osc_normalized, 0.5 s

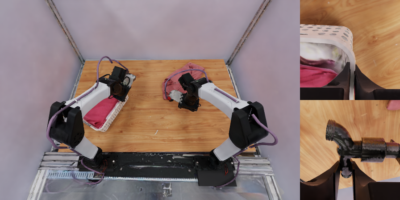R 280 -210 98, 12 1 -99, 97 -23 11, 19. L 339 189 105, 42 -15 -90, -48 -87 -8, 5. Camera -115 12 855, 51 2 -86, 2 -100 -2

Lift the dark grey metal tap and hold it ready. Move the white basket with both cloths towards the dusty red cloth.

[0.169, 0.030, 0.214, 0.171, -0.152, -0.350, 1.00, -0.201, -0.363, 0.000, 0.002, 0.005, -0.170, 1.00]
